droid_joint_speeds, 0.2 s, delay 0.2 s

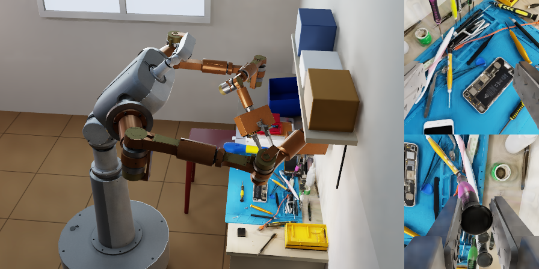R joints 39 67 26 -58 81 96 -44, 841 -93 194, -4 24 -97, 100 10 -2, 15. L joints -41 69 -5 -114 -48 75 -66, 701 -18 208, 45 -51 -73, -74 -67 1, 51. Base. Camera 609 -1595 1325, -9 82 -56, 99 11 0

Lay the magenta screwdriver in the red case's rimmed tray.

[-0.48, -0.22, 0.48, -0.40, 0.96, -0.15, -0.29, 0.89, 0.00, 0.00, 0.00, 0.00, 0.00, 0.00, 0.00, 0.40, 0.000, 0.000, 0.00]
